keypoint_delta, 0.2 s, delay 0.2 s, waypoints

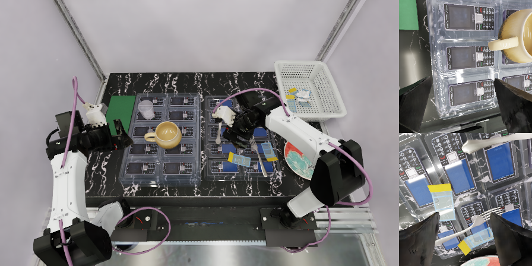R 143 729 408, -36 91 18, 33 -6 94, 67. L -305 675 366, 27 71 65, 95 -32 -5, 84. Camera 856, -1 86 51, 100 2 0

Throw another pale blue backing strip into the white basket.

R483509477512501488504508481 L500500500500500500500500500
